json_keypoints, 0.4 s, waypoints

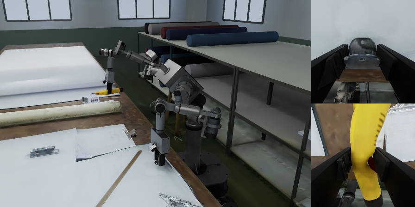R 673 -158 191, 11 6 -99, 5 -100 -6, 38. L 498 671 53, 1 0 -100, 14 -99 0, 51. Base. Camera 832 1871 825, -24 -91 -34, -97 25 0
{"right": {"points": [659.4, -166.0, 310.5, 671.2, -129.2, 193.2, 674.4, -187.3, 189.8]}, "left": {"points": [497.1, 670.9, 172.7, 503.5, 636.2, 52.7, 493.4, 706.1, 52.7]}, "base": [0.0, 0.0, 0.000]}

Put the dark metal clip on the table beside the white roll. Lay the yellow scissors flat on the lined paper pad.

{"right": {"points": [656.0, -185.0, 330.6, 668.9, -167.3, 212.2, 670.0, -187.2, 211.0]}, "left": {"points": [497.9, 670.5, 173.0, 501.2, 655.9, 53.0, 496.8, 685.8, 53.1]}, "base": [0.0, -0.1, -0.009]}
